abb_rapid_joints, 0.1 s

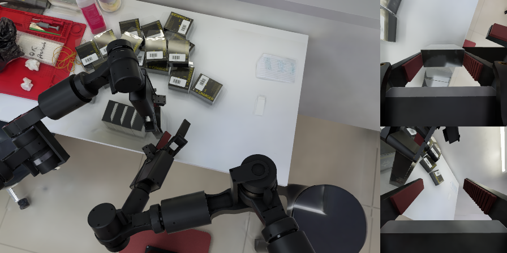R joints -8 104 10 -81 16 119 52, 450 -8 186, 88 -15 -45, 30 -56 77, 84. L joints 15 96 -68 -55 -48 108 13, 479 70 106, -12 -16 -98, -95 -27 16, 73. Camera 208 -105 1130, 26 6 -96, 23 -97 0
T_ROB_R: MoveAbsJ [-8.0,103.6,10.4,-81.1,16.3,119.3,51.8], vmax, fine, tool0;
T_ROB_R: g_MoveTo 84.0;
T_ROB_L: MoveAbsJ [15.3,96.0,-67.8,-55.1,-47.6,108.4,13.1], vmax, fine, tool0;
T_ROB_L: g_MoveTo 73.4;

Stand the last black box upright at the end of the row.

T_ROB_R: MoveAbsJ [-8.2,103.3,10.4,-81.7,16.3,119.7,52.0], vmax, fine, tool0;
T_ROB_R: g_MoveTo 85.6;
T_ROB_L: MoveAbsJ [15.5,97.1,-63.4,-56.0,-45.8,108.6,18.1], vmax, fine, tool0;
T_ROB_L: g_MoveTo 68.8;
